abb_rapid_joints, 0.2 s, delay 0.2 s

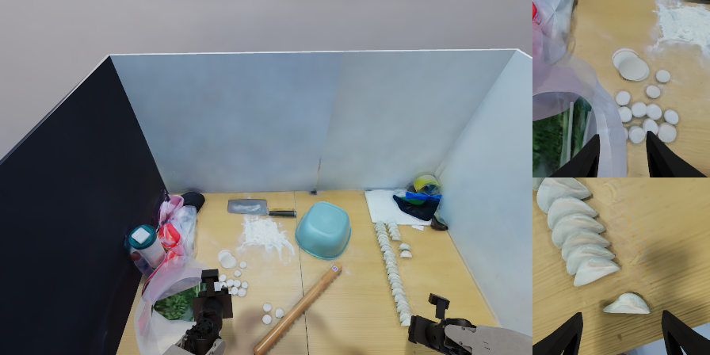R joints -14 -67 68 99 -110 -7 -42, 348 -393 48, 25 -9 -96, -38 -93 -1, 62. L joints -18 28 -24 -105 39 21 -35, 450 211 125, 76 7 -64, 8 -100 0, 35. Torso joints -131. Base. Camera 157 61 927, 68 0 -73, 0 -100 0
T_ROB_R: MoveAbsJ [-14.0,-67.1,68.3,99.1,-110.4,-7.2,-42.1], vmax, fine, tool0;
T_ROB_R: g_MoveTo 62.2;
T_ROB_L: MoveAbsJ [-17.8,27.7,-23.5,-105.1,38.8,20.9,-34.8], vmax, fine, tool0;
T_ROB_L: g_MoveTo 35.4;
Set_torso [-130.5];
Set_base [0.0,0.0,0.0];

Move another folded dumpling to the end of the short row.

T_ROB_R: MoveAbsJ [-13.0,-67.2,68.5,99.5,-110.6,-5.1,-42.4], vmax, fine, tool0;
T_ROB_R: g_MoveTo 63.0;
T_ROB_L: g_MoveTo 35.9;
